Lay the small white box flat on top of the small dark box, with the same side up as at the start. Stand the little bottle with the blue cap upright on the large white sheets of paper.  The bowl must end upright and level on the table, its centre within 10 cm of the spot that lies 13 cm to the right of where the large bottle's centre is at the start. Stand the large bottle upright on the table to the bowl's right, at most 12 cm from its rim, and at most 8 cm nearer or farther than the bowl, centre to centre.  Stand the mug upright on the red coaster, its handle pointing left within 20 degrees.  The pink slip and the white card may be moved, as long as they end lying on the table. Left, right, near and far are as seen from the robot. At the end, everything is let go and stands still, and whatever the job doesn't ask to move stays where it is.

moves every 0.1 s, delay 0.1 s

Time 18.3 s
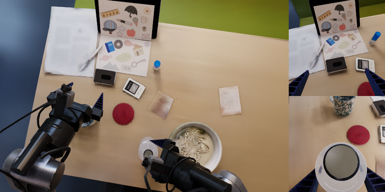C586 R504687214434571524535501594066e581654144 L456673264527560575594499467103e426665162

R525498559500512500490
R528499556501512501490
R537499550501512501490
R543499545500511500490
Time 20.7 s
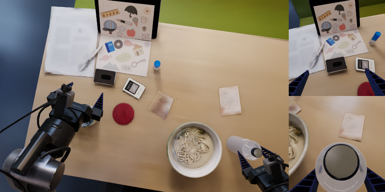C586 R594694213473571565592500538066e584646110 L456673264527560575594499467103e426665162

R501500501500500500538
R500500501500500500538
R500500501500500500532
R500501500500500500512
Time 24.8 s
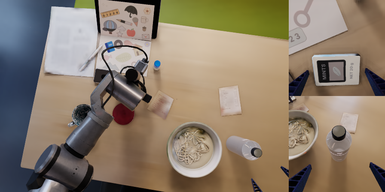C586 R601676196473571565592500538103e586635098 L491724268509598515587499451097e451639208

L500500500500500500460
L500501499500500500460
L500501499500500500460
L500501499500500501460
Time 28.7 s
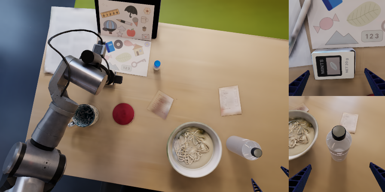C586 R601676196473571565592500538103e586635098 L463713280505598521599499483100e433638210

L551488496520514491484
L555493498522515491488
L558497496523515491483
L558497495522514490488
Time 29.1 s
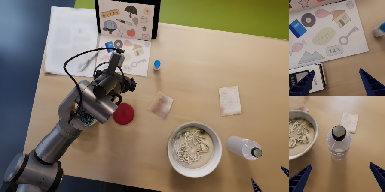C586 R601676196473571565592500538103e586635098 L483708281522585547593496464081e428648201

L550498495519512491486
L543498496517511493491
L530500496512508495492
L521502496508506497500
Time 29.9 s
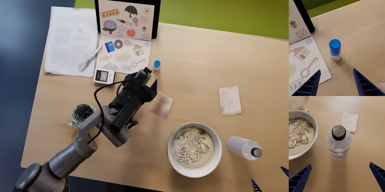C586 R601676196473571565592500538103e586635098 L508706280544562565583499444061e430656191

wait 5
L504508508
L509515515
L515519520500500500494
L517522522500500500494
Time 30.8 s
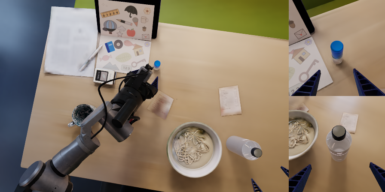C586 R601676196473571565592500538103e586635098 L509710284544562565583499444060e434654194

L514519519500500500494
L510516515e521484517
L507511510e515486514
L504507507
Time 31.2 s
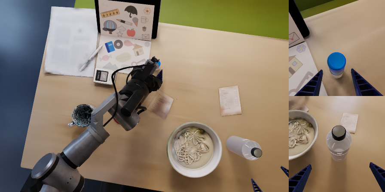C586 R601676196473571565592500538103e586635098 L514718292544561565583499444053e444649200

L503503503500500501460
L503501501500500500460
L503499500500500500461
L502499500500500500476
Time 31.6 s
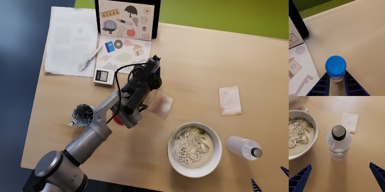C586 R601676196473571565592500538103e586635098 L515719293544562565583500444026e446647202

L502499500500500500476
L502499500500500500476
L501490500
L500480500
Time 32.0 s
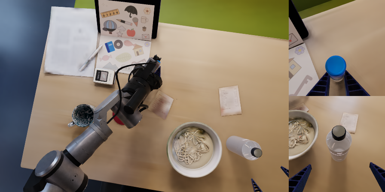C586 R601676196473571565592500538103e586635098 L515718293544562565583500444026e446647202

L500475501e481497507
L500475500e483495508
L501484500
L503494500
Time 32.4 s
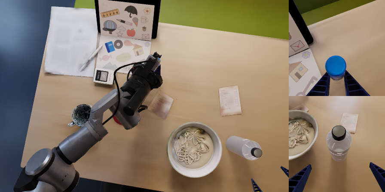C586 R601676196473571565592500538103e586635098 L515710293544562565583500445026e441646204

hold
hold
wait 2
L486500502500499500490
L472500503500498500490
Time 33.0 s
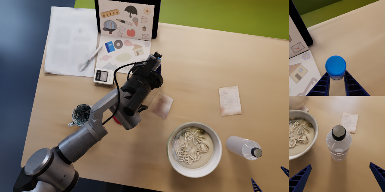C586 R601676196473571565592500538103e586635098 L515709293544562565583500444026e439646203

L451503505500496500490
L443503505500495500490
L437503506500495500490
L439501506500495500490
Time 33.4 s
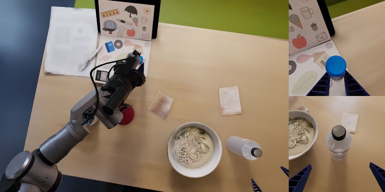C586 R601676196473571565592500538103e586635098 L495709295540562568586500449026e426647201

L437501507500495500490
L439502506500495500490
L437502506500495500490
L438502506500495500490
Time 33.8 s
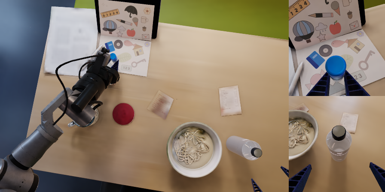C586 R601676196473571565592500538103e586635098 L470710298535562570590499456026e410645198

L436502507501495501490e473492489
L436503506500495501490e475491490
L434503506499494500490
L434501508500494500490
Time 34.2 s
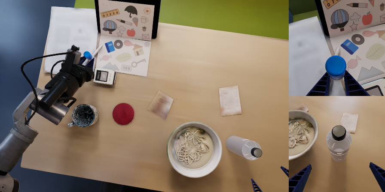C586 R601676196473571565592500538103e586635098 L445710300531562573592499462026e399640194

L437505506500494501490
L440506505500495502490
L461512504500497501490
L479519503
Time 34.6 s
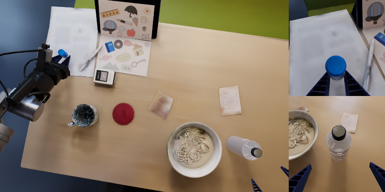C586 R601676196473571565592500538103e586635098 L421712302526561575595499469026e392633195

L493518500
L496512500
L500505501
hold
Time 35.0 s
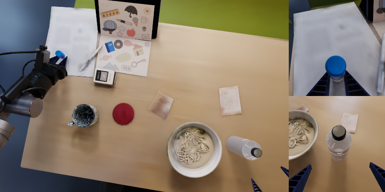C586 R601676196473571565592500538103e586635098 L418718302524562575595500469026e395632198

L499500500500500500527
L499501499500500500527
L499502499500500500522
L499501499500500500505
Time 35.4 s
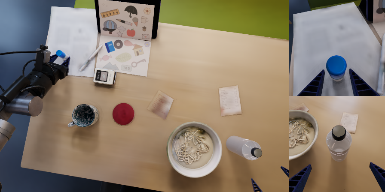C586 R601676196473571565592500538103e586635098 L418718303525561575595500469048e395633198

L499501499
hold
hold
hold
L496491489
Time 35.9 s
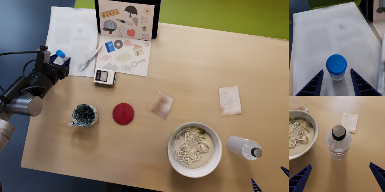C586 R601676196473571565592500538103e586635098 L418718302525561575595500469051e394633197

L497487481499501499500
L495488484500500502500
L498479475500501501500e477504465
L496469463498503501500
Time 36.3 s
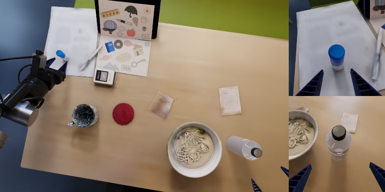C586 R601676196473571565592500538103e586635098 L416713296524563574595500468051e387631190

L507467453493510505513
L521468449490515508513
L529472446487519510520
L531478443486521511514
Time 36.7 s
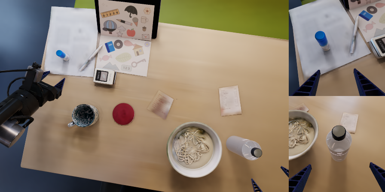C586 R601676196473571565592500538103e586635098 L419701276528573562589504455066e376619181

L532483442486522511520
L532488441485521511514
L529493445486520511518
L528496450487519510512
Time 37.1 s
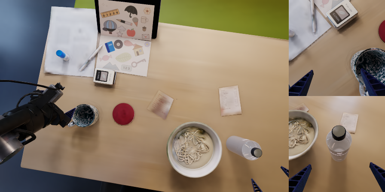C586 R601676196473571565592500538103e586635098 L431695252529589534571504430090e373606184

L521499463490514507511
L516499475494510504506
L508499488497505502500
L505499497e501506499
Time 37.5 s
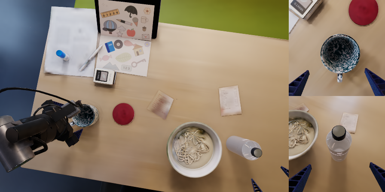C586 R601676196473571565592500538103e586635098 L438695238525595517557500418103e375606188

Le500505498
hold
hold
hold
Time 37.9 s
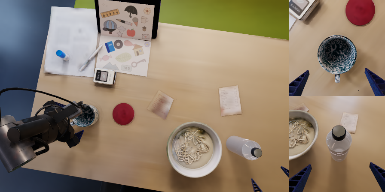C586 R601676196473571565592500538103e586635098 L439694238525595517556499417103e376608188

L503511502
L506521504501501500500
L509529503500502499500
L510532504500502499500
L508528504
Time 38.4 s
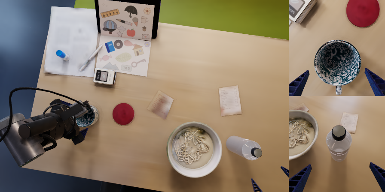C586 R601676196473571565592500538103e586635098 L442704239526595517555500416103e378615189

L507521503499501500500
L505513504
L504509503
L502505502501500500460
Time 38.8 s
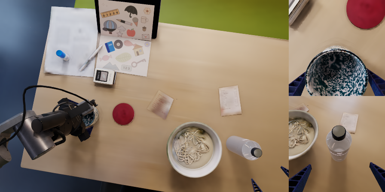C586 R601676196473571565592500538103e586635098 L444712240526595516554499416103e381621190

L501502501501500500460
L501500499500500500460
L501500499500500500460
L501500499500500500460
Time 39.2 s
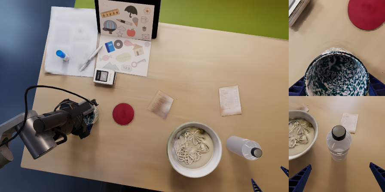C586 R601676196473571565592500538103e586635098 L444712241526595517554500416088e382622191

L500500499499500500460
L500493499
L500486500
L501479503
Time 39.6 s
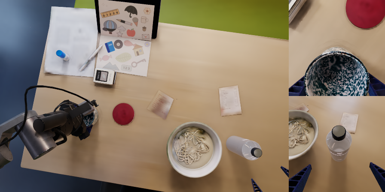C586 R601676196473571565592500538103e586635098 L444711240526595515554499416088e382621191

L502477504
L501486503
L501494504
L501498502
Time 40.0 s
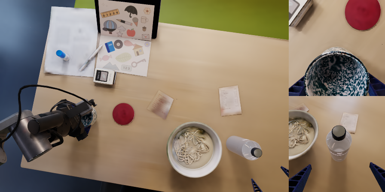C586 R601676196473571565592500538103e586635098 L444706240526595515554499416088e380618191

L501498502
L501498502
L501498502
L500498502
L500498502
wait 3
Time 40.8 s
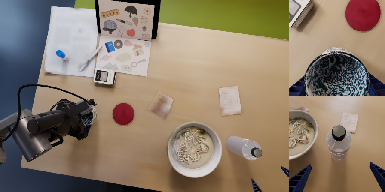C586 R601676196473571565592500538103e586635098 L444705241526595516554499416088e381618192

hold
L511500500500507500490
L523500500500514500490
L540499500500521499490
L548499500500526500490
L554499500500528499490
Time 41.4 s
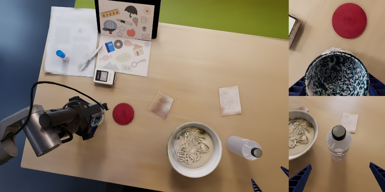C586 R601676196473571565592500538103e586635098 L455705241529595509531500405088e387622197

L553499501500529500490
L547502501500526500490
L543505501500523500490e542513518
L524513500500513501490e527514507
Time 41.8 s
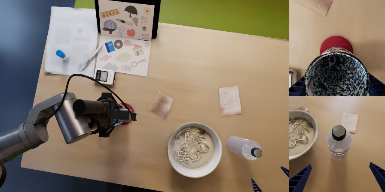C586 R601676196473571565592500538103e586635098 L476705241531595497491500400088e402627208

L509517500500504500490
L499516500
L500512497
L501506499
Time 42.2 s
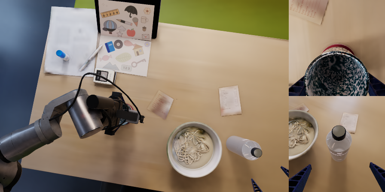C586 R601676196473571565592500538103e586635098 L480710242530595495483500401088e409631209

L501504498
L501503498499500500516
L501502498499500500516
L501502498500500500514
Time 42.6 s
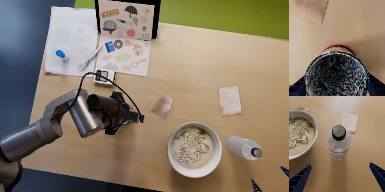C586 R601676196473571565592500538103e586635098 L480711242530595495483500401095e409631209

L501501498
L500501498
L499502498
L499502499
